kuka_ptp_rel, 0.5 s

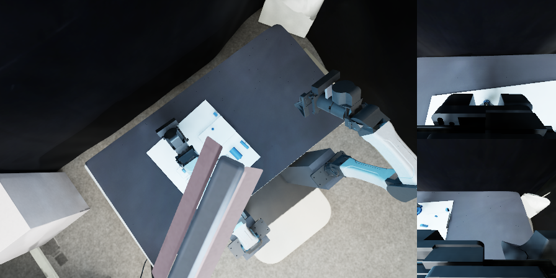R joints -1 72 71 -42 1 0, 332 -255 231, 74 -2 -67, -2 -100 0, 74. L joints -2 131 98 -14 0 1, 567 229 30, 69 -2 -72, -4 -100 -1, 12. Camera 355 200 1075, 10 -8 -99, -62 -78 0

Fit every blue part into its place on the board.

L: PTP_REL {A1 -0.01, A2 -0.56, A3 -0.27, A4 -0.24, A5 0.01, A6 -0.01}
L: GRIP(25.8)
